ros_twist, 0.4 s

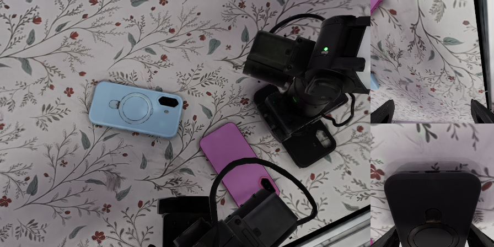R 235 -170 16, -2 -1 -100, 11 -99 1, 75. L 130 98 95, 23 17 -96, -89 43 -14, 95. Camera 126 83 746, 23 -11 -97, -42 -91 1

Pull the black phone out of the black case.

right_twist: {linear: {x: -0.004, y: -0.004, z: 0.000}, angular: {x: -0.02, y: 0.02, z: 0.00}}
right_gripper: {position: 0.095}
left_twist: {linear: {x: 0.097, y: -0.048, z: -0.005}, angular: {x: -0.30, y: -0.04, z: 1.38}}
left_gripper: {position: 0.095}
